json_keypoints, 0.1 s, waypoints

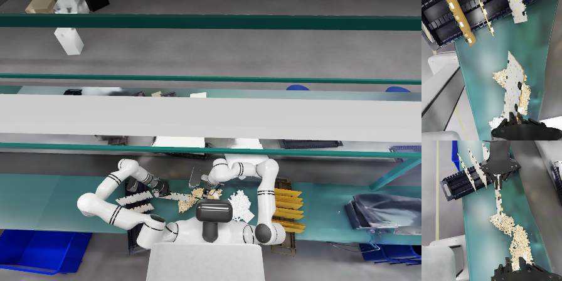R 223 43 288, 3 24 -97, 99 -15 -1, 22. L 233 240 247, -5 -44 -90, 100 -10 0, 6. Camera -167 -16 1355, 56 3 -82, 4 -100 -1
{"right": {"points": [219.7, 13.9, 404.2, 202.2, 46.3, 288.1, 243.5, 40.2, 287.6]}, "left": {"points": [238.2, 292.8, 354.7, 245.8, 239.0, 246.8, 219.4, 241.6, 246.9]}}

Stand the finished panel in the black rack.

{"right": {"points": [218.5, -16.9, 405.3, 202.1, 16.3, 289.3, 243.6, 9.3, 289.0]}, "left": {"points": [234.1, 318.4, 353.5, 240.9, 264.9, 245.8, 221.0, 265.9, 245.9]}}
